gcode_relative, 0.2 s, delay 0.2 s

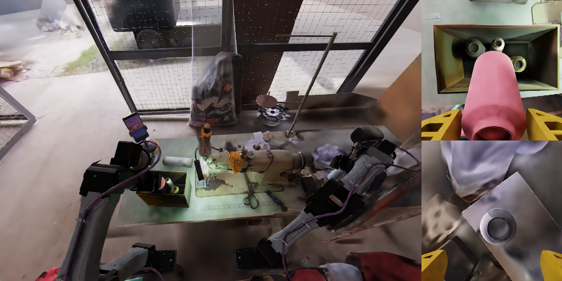R 311 -656 511, 38 -25 -89, -57 -82 -1, 69. L 226 196 627, 40 -5 -92, -8 -100 2, 48. Camera -59 -34 1196, 64 -1 -77, -3 -100 -2

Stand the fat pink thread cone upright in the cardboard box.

T1 G91 G1 X4.0 Y-4.3 Z-9.9 A0.0 B0.0 C0.0 S69.2
T2 G91 G1 X6.1 Y-0.8 Z-13.5 A0.3 B3.9 C0.0 S4.8
